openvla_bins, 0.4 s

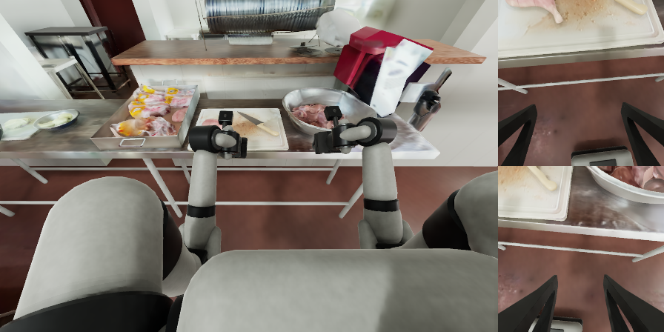R 257 -75 625, -6 0 100, 100 -7 6, 49. L -71 -64 633, 6 -1 100, 100 6 -6, 89. Base. Camera 575, -1 -69 -72

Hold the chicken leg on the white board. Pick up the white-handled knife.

128 128 128 128 128 128 141 128 128 128 128 128 128 253 143 131 129
